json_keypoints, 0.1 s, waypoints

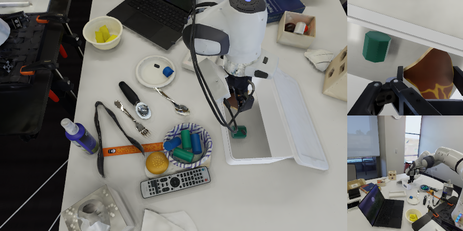R 760 -202 68, 15 -10 -98, -25 96 -13, 68. Camera 537 -553 689, 3 45 -89, 100 -6 0
{"arm": {"points": [741.7, -190.2, 185.9, 771.0, -244.4, 73.8, 748.7, -159.7, 61.9]}}

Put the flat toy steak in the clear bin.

{"arm": {"points": [752.6, -190.3, 154.5, 778.2, -228.1, 40.8, 765.7, -181.0, 33.0]}}
